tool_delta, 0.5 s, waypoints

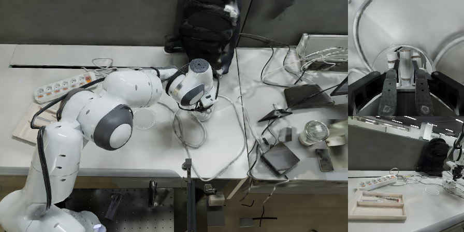R 161 1070 570, 19 98 3, -41 11 -90, 25. Camera 1150, 1 90 44, 100 -1 0

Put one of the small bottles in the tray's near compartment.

R506497521501500501501
